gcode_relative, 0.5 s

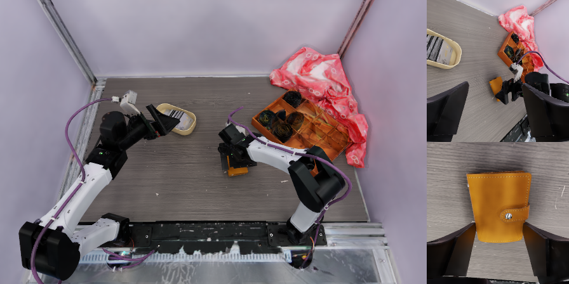R 261 -109 29, 35 6 -94, 14 -99 -1, 77. L 322 133 252, 78 -58 -25, -29 -67 68, 89. Camera -158 -29 966, 49 1 -87, -1 -100 -2

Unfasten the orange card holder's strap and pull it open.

T1 G91 G1 X13.2 Y17.4 Z0.5 A-0.4 B-0.5 C-16.3 S70.9
